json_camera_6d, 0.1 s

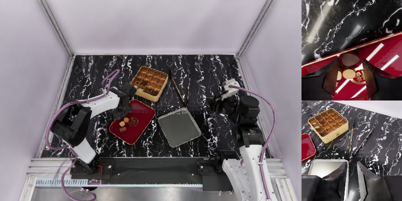R 264 -12 815, -41 -62 67, 91 -36 22, 22. L -152 76 1012, -21 20 96, 78 -55 29, 45. Camera 938, 0 -52 -86
{"right": {"position": [0.264, -0.012, 0.815], "rotation": [-0.105, -0.693, -0.713, 0.907, -0.361, 0.217], "gripper": 0.022}, "left": {"position": [-0.152, 0.076, 1.012], "rotation": [-0.585, -0.810, 0.038, 0.783, -0.552, 0.287], "gripper": 0.045}}

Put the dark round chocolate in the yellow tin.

{"right": {"position": [0.264, -0.012, 0.815], "rotation": [-0.105, -0.693, -0.714, 0.907, -0.362, 0.217], "gripper": 0.022}, "left": {"position": [-0.154, 0.084, 1.019], "rotation": [-0.580, -0.813, 0.061, 0.783, -0.535, 0.316], "gripper": 0.046}}
